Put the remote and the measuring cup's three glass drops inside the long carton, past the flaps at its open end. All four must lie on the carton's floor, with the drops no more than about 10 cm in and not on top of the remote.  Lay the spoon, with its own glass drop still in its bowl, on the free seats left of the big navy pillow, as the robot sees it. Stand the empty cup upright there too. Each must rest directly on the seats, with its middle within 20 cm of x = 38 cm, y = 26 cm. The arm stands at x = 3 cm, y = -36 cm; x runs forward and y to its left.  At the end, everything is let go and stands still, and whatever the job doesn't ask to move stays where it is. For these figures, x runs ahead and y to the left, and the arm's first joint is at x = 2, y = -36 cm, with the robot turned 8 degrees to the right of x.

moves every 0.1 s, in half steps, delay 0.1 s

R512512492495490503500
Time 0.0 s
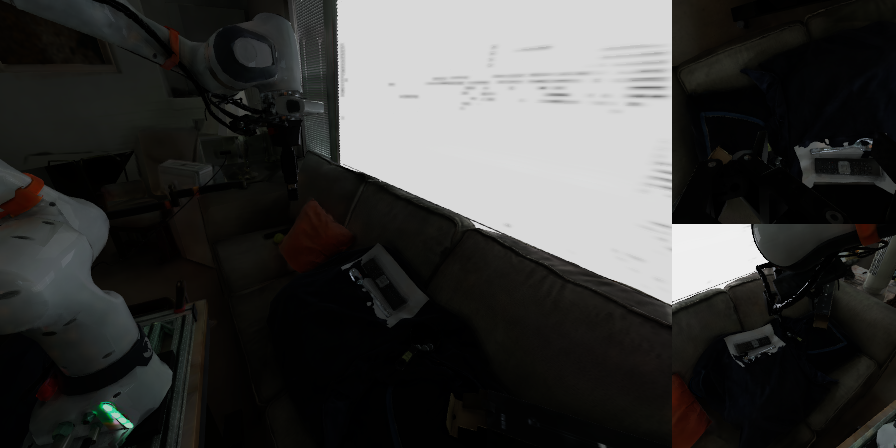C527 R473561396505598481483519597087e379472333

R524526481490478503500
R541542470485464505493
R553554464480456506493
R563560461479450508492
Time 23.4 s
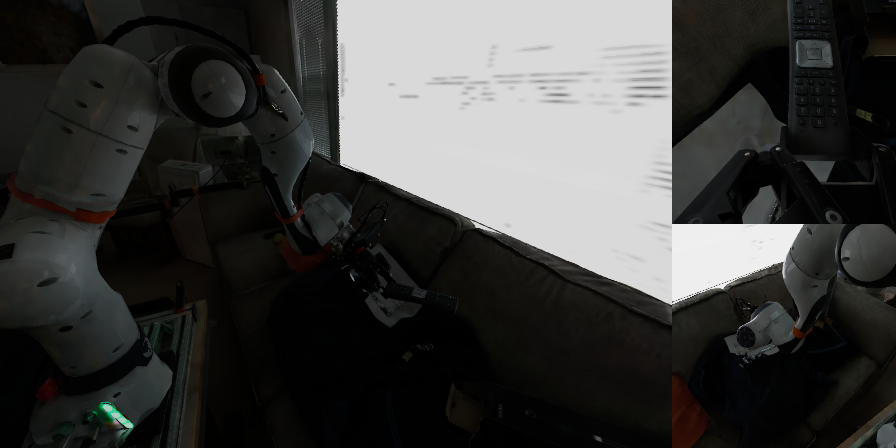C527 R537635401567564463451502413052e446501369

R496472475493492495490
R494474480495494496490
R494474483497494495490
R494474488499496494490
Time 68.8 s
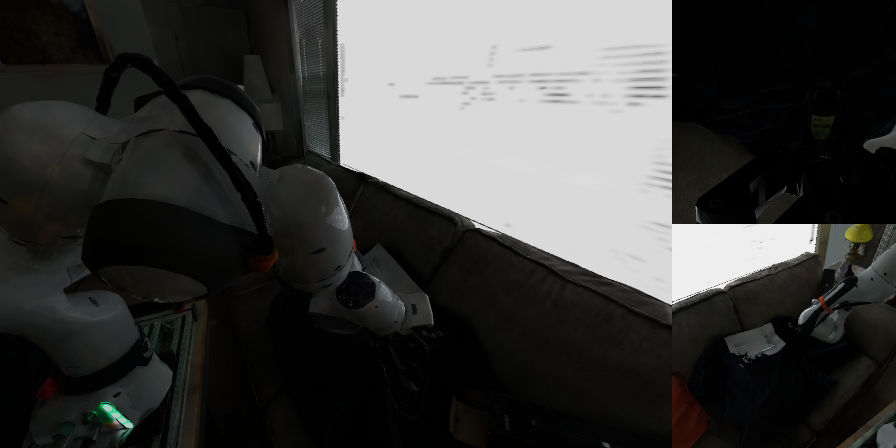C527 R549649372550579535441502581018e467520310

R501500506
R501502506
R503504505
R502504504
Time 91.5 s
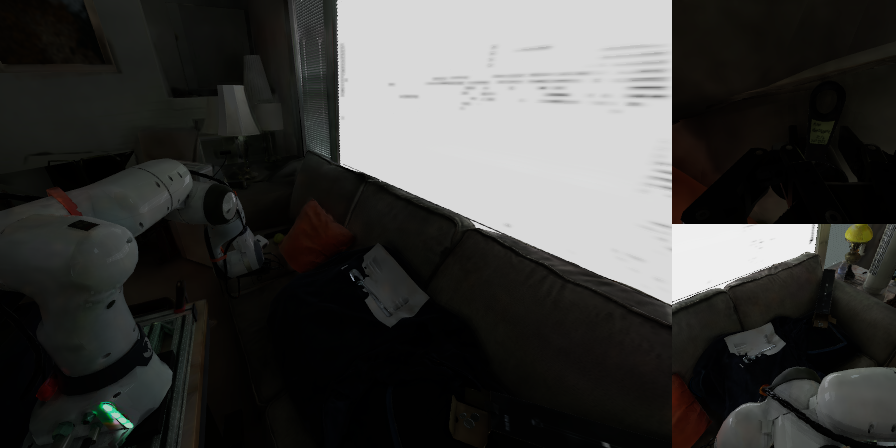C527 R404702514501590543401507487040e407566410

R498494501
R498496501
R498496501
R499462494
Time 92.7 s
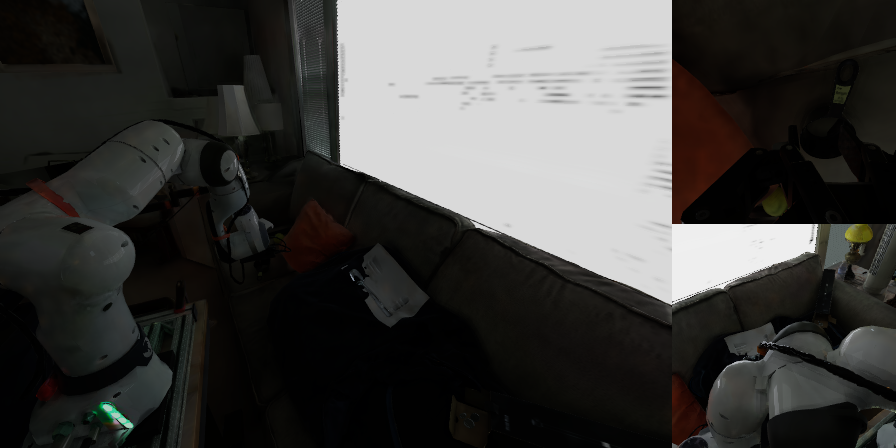C527 R415679506501591540402509483040e415539409

R554416376478478500500
R565404372478476500500
R571396370477474498500
R571394370477474498500
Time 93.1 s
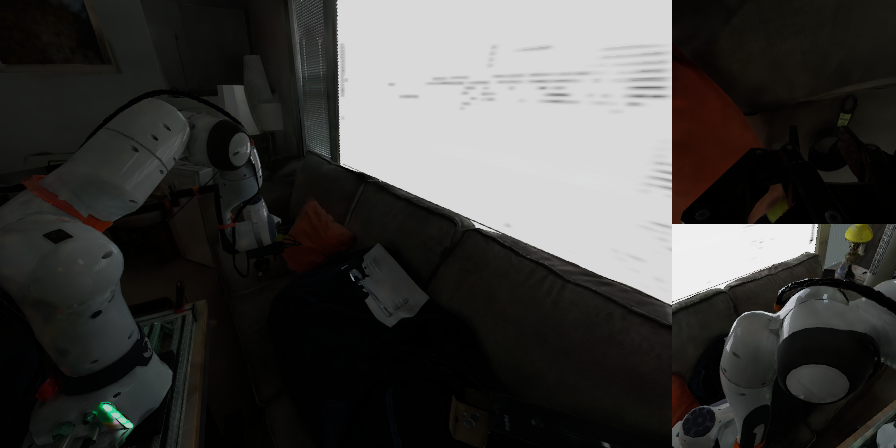C527 R425669492498595532403506477040e428525400

R569396371479474497500
R567398372479472497500
R559414382480474497500
R552426395482476496500
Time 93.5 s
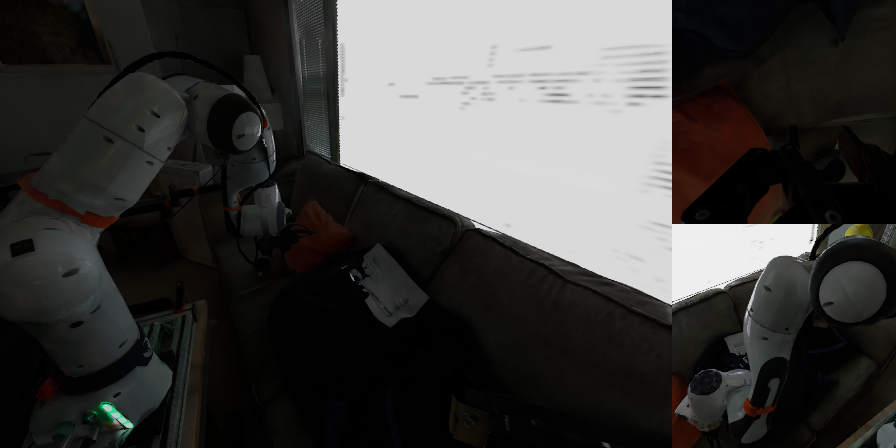C527 R438655476496597522405504468040e440511385

R544436406484480495500
R524454432487484497500
R524458436487484497500
R531458433487484497500
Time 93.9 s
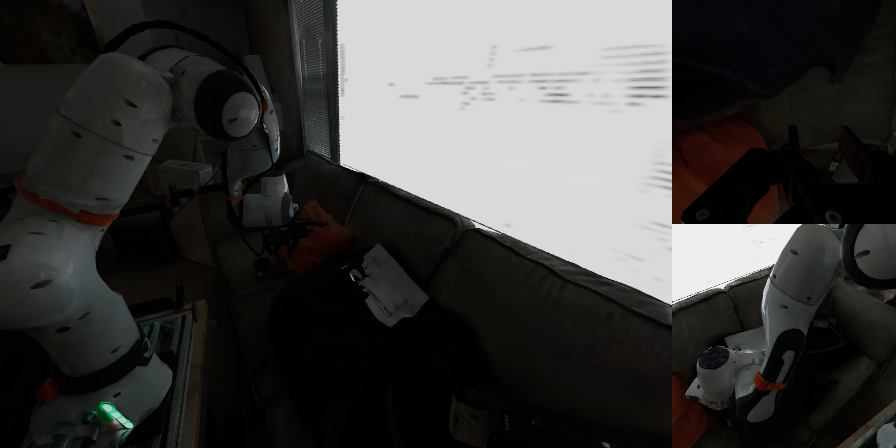C527 R447648464497599515408504461040e443503374

R543454426487482496500
R534460440489486497500
R540460437488484495500
R540460433487484496500
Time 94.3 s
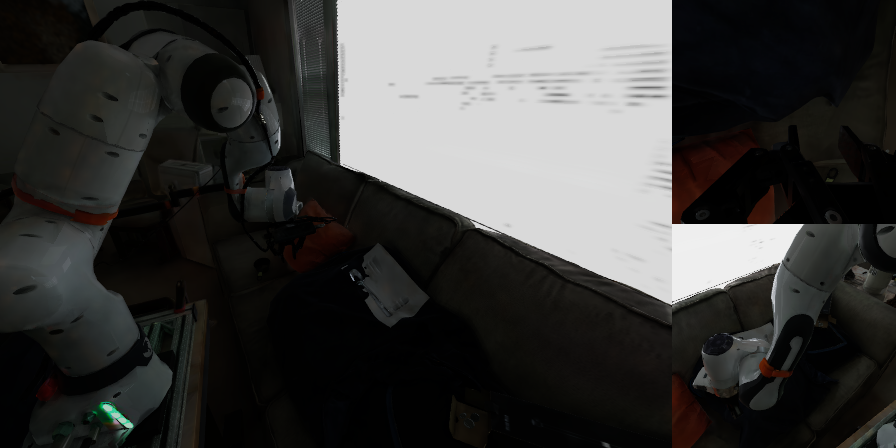C527 R453643456499599510410503457040e444498368

R545458425486482494500
R535464442489486497500
R538466438488486495500
R542468433487484493500
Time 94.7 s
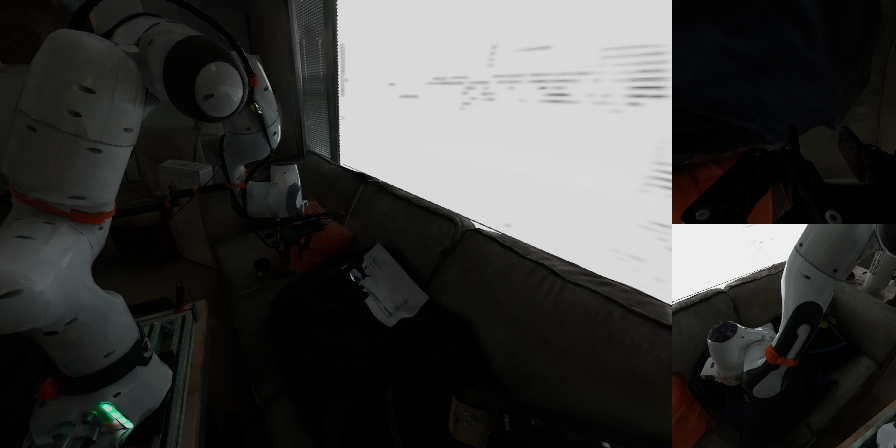C527 R461640448501600504412503452040e443494363

R550468425485482492500
R539472440488486495500
R542472436487486493500
R544474433487484493500
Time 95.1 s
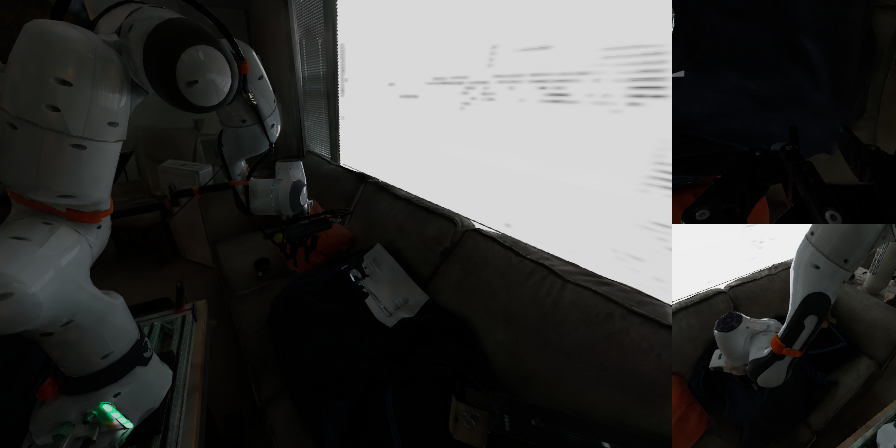C527 R468637439504600499414503448040e441491359

R553474424484482490500
R544478437487484491500
R550480434486484489500
R554482430486482489500
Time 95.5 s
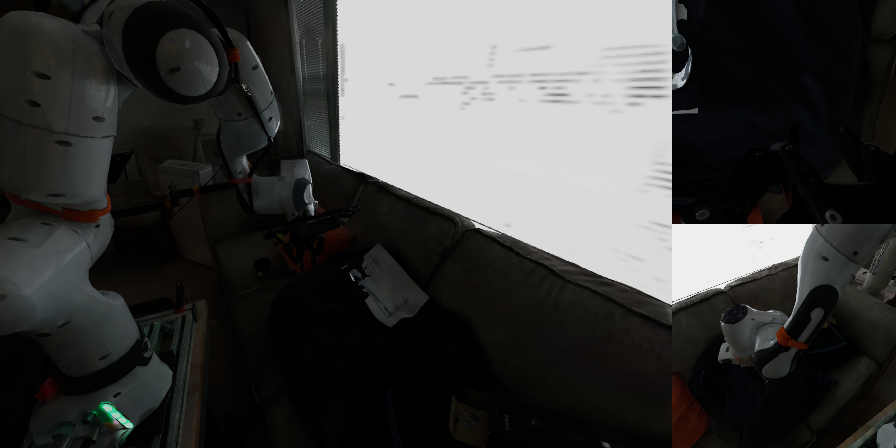C527 R474635431506600493417502445040e440489356

R563482421485480488500
R554484434487484488500
R555484432486484487500
R556484429485482488500
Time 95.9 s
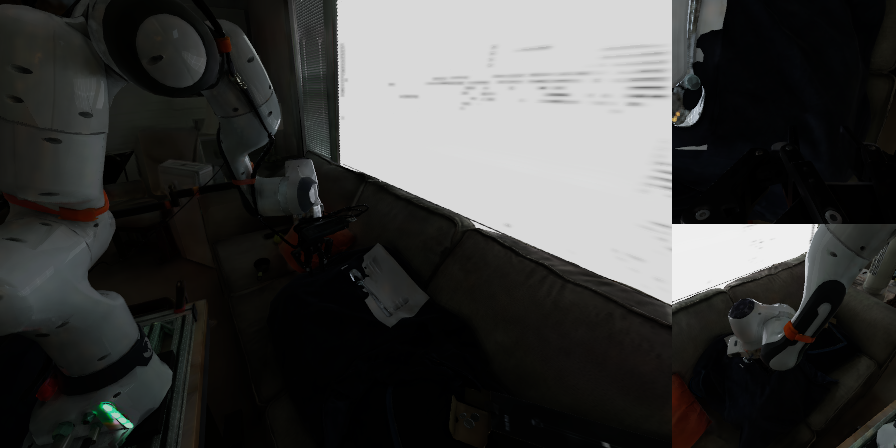C527 R482634422511599489419502441040e439487354

R563484421482480487500
R550484436486484489500
R554486434486484489500
R557488431485482488500
